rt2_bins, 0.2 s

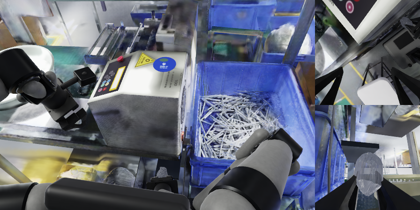R 269 29 -88, 74 19 -64, -24 97 1, 28. L 273 253 256, 29 -2 -96, -64 -75 -18, 89. Camera -88 -96 745, 64 19 -75, 18 -98 -9

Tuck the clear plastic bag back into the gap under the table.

0 151 127 123 129 119 127 255 128 128 128 128 128 128 3
